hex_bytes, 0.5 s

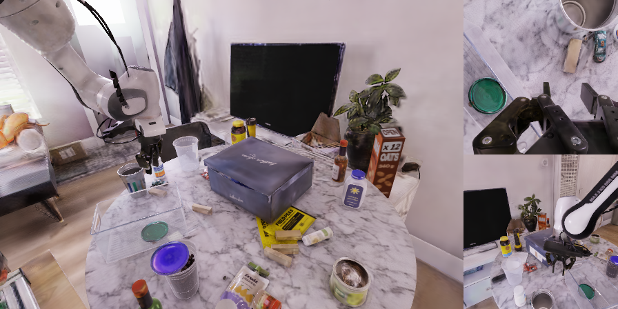R -317 412 703, -17 98 8, 22 -4 98, 44. Camera 575, -3 47 88, 100 7 0

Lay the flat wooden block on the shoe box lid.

8A5974A807DE87594D80A
